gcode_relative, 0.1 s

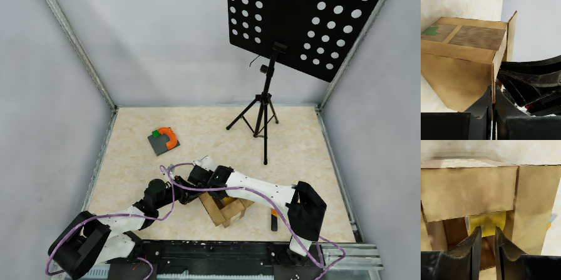R 216 -37 119, 47 -5 -88, 51 -80 32, 17. L 213 52 124, 52 -81 -28, 15 -24 96, 2. Camera -111 -12 986, 54 3 -84, 1 -100 -3

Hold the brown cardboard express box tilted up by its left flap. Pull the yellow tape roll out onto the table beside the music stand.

T1 G91 G1 X-0.7 Y2.4 Z0.4 A0.6 B0.5 C0.0 S28.0
T2 G91 G1 X0.0 Y0.0 Z0.0 A0.0 B0.0 C0.0 S0.0
